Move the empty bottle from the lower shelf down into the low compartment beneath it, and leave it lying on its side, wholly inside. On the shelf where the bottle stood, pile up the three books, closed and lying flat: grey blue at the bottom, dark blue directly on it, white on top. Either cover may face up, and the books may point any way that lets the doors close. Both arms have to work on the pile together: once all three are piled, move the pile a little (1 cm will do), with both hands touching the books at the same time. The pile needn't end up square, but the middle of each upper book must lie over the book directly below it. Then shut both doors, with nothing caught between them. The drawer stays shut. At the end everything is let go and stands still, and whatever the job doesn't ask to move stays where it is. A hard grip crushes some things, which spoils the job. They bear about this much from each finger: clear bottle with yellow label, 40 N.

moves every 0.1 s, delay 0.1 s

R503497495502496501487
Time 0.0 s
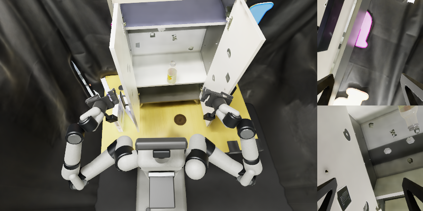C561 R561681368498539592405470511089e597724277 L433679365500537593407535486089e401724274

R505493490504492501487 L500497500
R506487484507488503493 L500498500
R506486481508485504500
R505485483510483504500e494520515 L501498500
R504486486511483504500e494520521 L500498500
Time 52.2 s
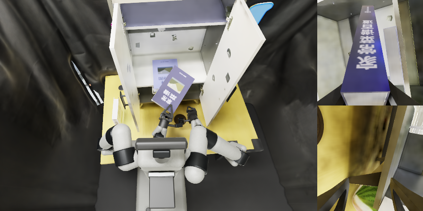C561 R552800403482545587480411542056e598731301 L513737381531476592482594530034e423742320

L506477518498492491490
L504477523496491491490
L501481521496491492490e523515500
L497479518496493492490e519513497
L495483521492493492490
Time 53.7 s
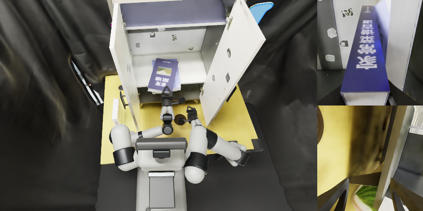C561 R552800403482545587480411542056e598731301 L508733408499504600500600496034e440750325

L501498500505499499490
L501500500505499500490
L501502499504499500490
L501503500503499499490e506508492
L501504500503499499490e506508492
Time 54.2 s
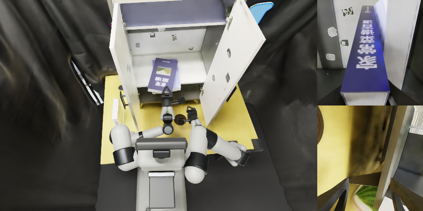C561 R552800403482545587480411542056e598731301 L507734409497502600500600498034e441751324

L501502498
L502501497
L502500497
L502500497
L502501497
L502500497
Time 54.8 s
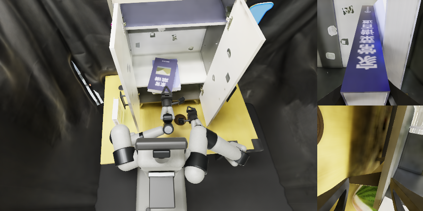C561 R552800403482545587480411542056e598731301 L507735409497501600501600499034e442752323

L502500498
L502500498
L502499499
hold
hold
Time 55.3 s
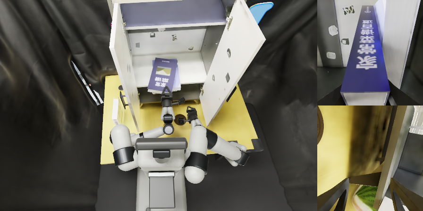C561 R552800403482545587480411542056e598731301 L507735409496500600501600500034e442753322

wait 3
L500500499500500500530
L500500500500500500530
L500500500500500500527
L500505500497500500507
L499505500
L499505501
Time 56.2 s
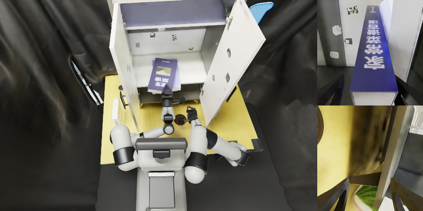C561 R552800403482545587480411542056e598731301 L507733409496497600501600503062e443753322

L500504501
L500503490499502500500
L500503479499504500500
L502503468499505501500
L502504466499505501500
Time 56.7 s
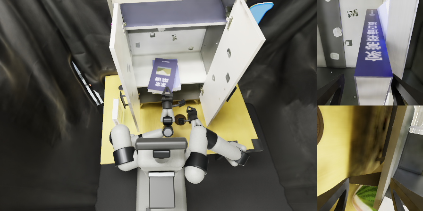C561 R552800403482545587480411542056e598731301 L508733403500498600501600502062e440752321

L502504471499505500500
L499502480499503500500e492504484
L498491492499502499500e496503491
L499486499498502498500
L499482504498502498500
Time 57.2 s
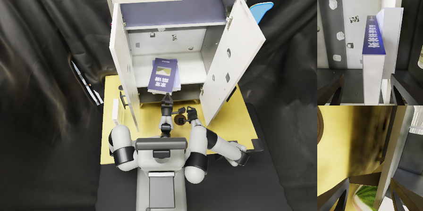C561 R552800403482545587480411542056e598731301 L509732393507500600502600500062e436753316

L499480506
L498487513
L498496519500499500500e501493515
L504499523e507494517
L509495524
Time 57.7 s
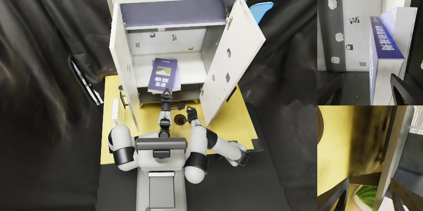C561 R552800403482545587480411542056e598731301 L509728399508503600504600497062e436751320

L506495516
L506497514502499501500
L507497514
L507498517
L504497511
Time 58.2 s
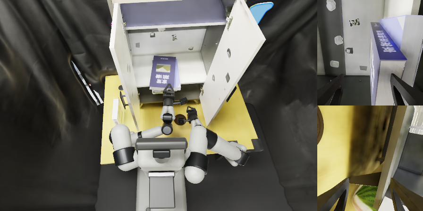C561 R552800403482545587480411542056e598731301 L512727406507503600504600497062e440750324

L503498509
L503498509e504495509
L503498510e504495510
L503498509501499501500
L502498508
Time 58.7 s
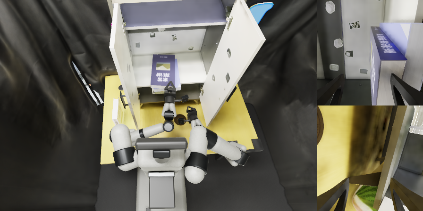C561 R552800403482545587480411542056e598731301 L514727410508502600503600497062e442749327

L502498509
L501499507
L500499504
L499499503
L499499503
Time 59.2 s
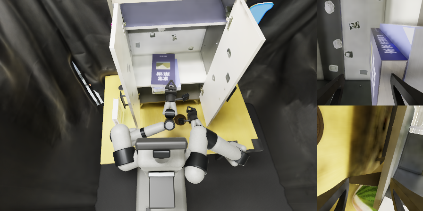C561 R552800403482545587480411542056e598731301 L515727412507503600504600497062e444749328

L499499502
L499499502
L499499502
hold
hold
hold
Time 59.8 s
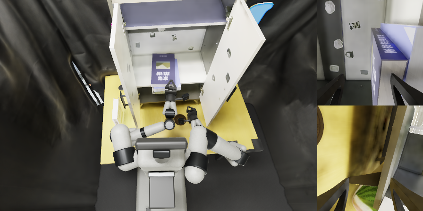C561 R552800403482545587480411542056e598731301 L515727413507502600503600498062e444749328

hold
L499499491
L498499481500498500500
L503505474498501501500
L508513474496505501500
L502520473497507504500
L498525470498508508500
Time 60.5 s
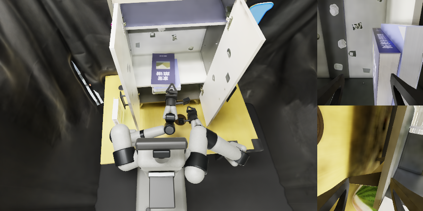C561 R552800403482545587480411542056e598731301 L516727405508501600500600499062e441749327

L496523475499507508500
L496522475498508508500
L496522472498510508500
L496525471497510509500
L493526473497510510500
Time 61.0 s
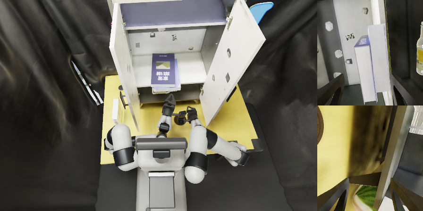C561 R552800403482545587480411542056e598731301 L514739392522505598486599498062e428745321

L493525472496511510500e469476495
L491522475497509509500e473476497
L490521477497509509500
L490522475496511510500
L490521477496510509500
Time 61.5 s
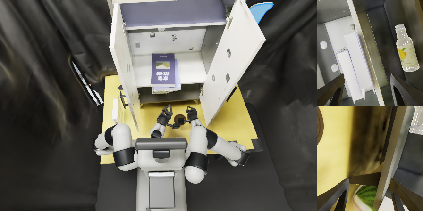C561 R552800403482545587480411542056e598731301 L511751381536515592469595497062e415735317

L487522478496509509500
L487522476495511509500
L487521478495510508500
L484520480495509508500
L484521477494510508500
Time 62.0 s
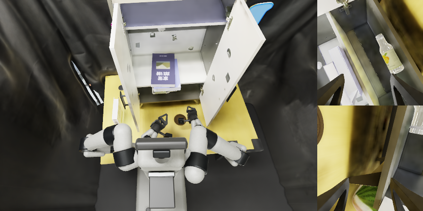C561 R552800403482545587480411542056e598731301 L504762371548527583453588498062e405723313

L483520478494509508500
L480519479494509508500e488467495
L479517477493510508500e489464495
L479516481494508508500
L476515482493508507500
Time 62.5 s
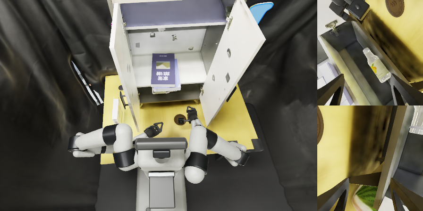C561 R552800403482545587480411542056e598731301 L494773360556544570440580498062e398706309

L475516478490509507500
L473514480491507508500
L472510483492507508500
L470508482491508507500
L470506487492506507500
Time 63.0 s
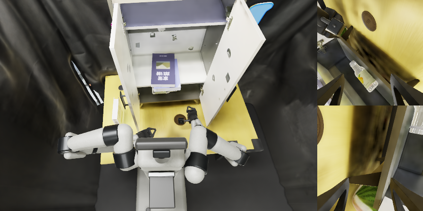C561 R552800403482545587480411542056e598731301 L483779352560559555431573497062e396693304

L469503490492505507500
L468500490491506507500
L464500492491505508500
L463498493491504509500
L464495493490504509500
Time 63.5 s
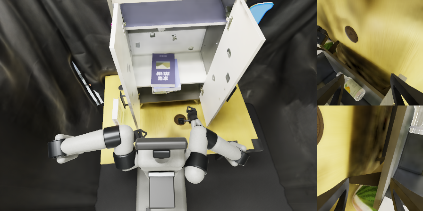C561 R552800403482545587480411542056e598731301 L468780346557573538422563494062e396679297

L466493495492504508500
L466491500492504509500
L465490501490504510500
L476492503494502508500
L477492507495502509500
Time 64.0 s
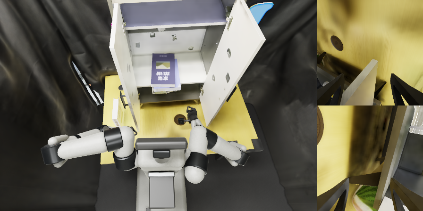C561 R552800403482545587480411542056e598731301 L452776346549584522414551493062e398669291

L476489510492503509500
L479491513496502508500
L480486519495503509500
L476479524490505512500
L472476537494505513500
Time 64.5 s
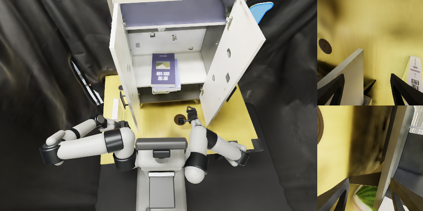C561 R552800403482545587480411542056e598731301 L442769352539592509408539492062e398668292

L481482529496504510500
L485488521494504509500
L488493514496503507500
L489495521497502508500
L485499523495502509500
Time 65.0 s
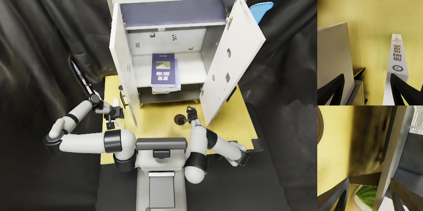C561 R552800403482545587480411542056e598731301 L432760367525597501403525495062e398670303

L483499532496503511500
L492499518497502507500
L494503515497502506500
L491504516496501507500
L489504520497501508500
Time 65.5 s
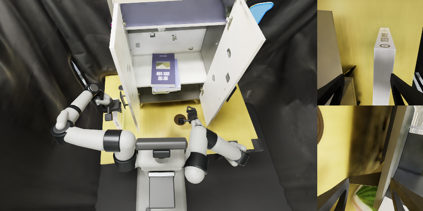C561 R552800403482545587480411542056e598731301 L426759378514599494401514495062e399674313

L495503515497502507500
L495503512498501506500
L496503506499501504500
L496503503498501504500
L494503504498501505500
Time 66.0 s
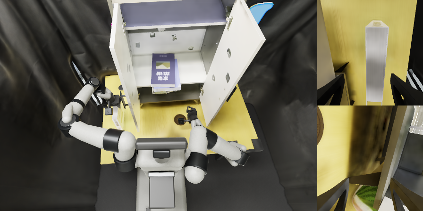C561 R552800403482545587480411542056e598731301 L424759385508599492400507495062e403677322

L495503505498501505500
L496503504498501504500
L495504504498500505500
L494504504498500505500
L496503502499501504500
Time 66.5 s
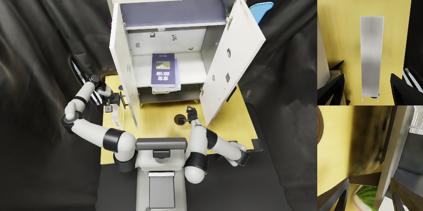C561 R552800403482545587480411542056e598731301 L422759389503599491400503494062e405677325

L497504498499501503500
L497504496
L497503496
L496504497499501503500
L496504497
L498503497
